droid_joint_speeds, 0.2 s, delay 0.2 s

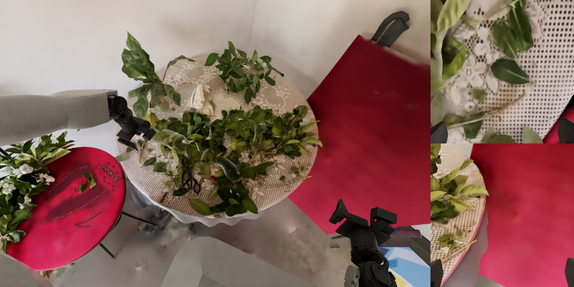R joints 31 -4 -4 126 -5 -26 0, 447 -258 246, 94 -2 -34, -2 -100 1, 89. L joints 34 85 -66 -94 4 2 57, 424 533 172, 1 -16 -99, -100 5 -2, 79. Torso joints -123. Base. Head 24 56. Camera 130 81 843, 51 21 -84, 40 -92 1

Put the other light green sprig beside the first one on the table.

[0.00, 0.00, 0.00, 0.00, 0.00, 0.00, 0.00, 0.01, 0.14, -0.27, 0.01, 0.10, -0.26, 0.04, 0.25, 0.11, 0.000, 0.000, 0.000, 0.00, 0.00, 0.00]
